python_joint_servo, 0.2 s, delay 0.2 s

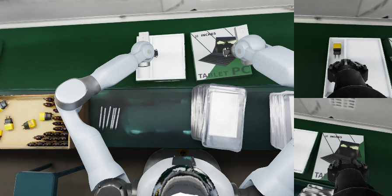R joints -123 -56 65 87 141 -28 20, 618 -223 103, 37 7 -93, 20 -98 1, 33. L joints 148 59 -94 -76 -145 25 -46, 647 164 35, 37 1 -93, 3 -100 0, 12. Camera 135 5 1192, 23 15 -96, 3 -99 -14
right.servo_j([-2.147, -0.984, 1.128, 1.513, 2.465, -0.492, 0.347])
right.gripper.move(0.033)
left.servo_j([2.576, 1.034, -1.640, -1.333, -2.528, 0.445, -0.803])
left.gripper.move(0.012)

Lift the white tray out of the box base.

right.gripper.move(0.034)
left.servo_j([2.531, 1.015, -1.648, -1.367, -2.563, 0.466, -0.840])
left.gripper.move(0.000)
